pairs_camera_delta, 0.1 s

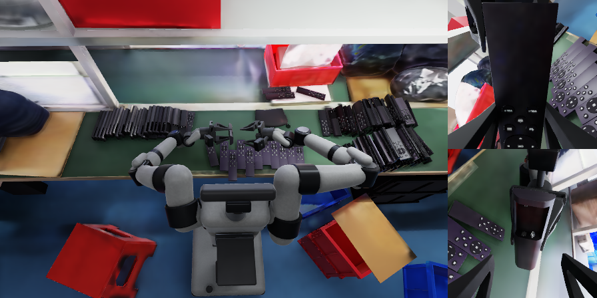R 89 -59 1122, -91 2 41, -22 -86 -45, 63. L 25 -72 1171, 100 0 2, 0 91 42, 41. Camera 1194, 1 -45 -89

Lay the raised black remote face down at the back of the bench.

R: position x=-9 y=+5 z=+2 rotation rx=-1.7 ry=-2.6 rz=+3.7 grip=+1 | L: position x=-1 y=-3 z=-1 rotation rx=+0.2 ry=+0.5 rz=-0.4 grip=-11
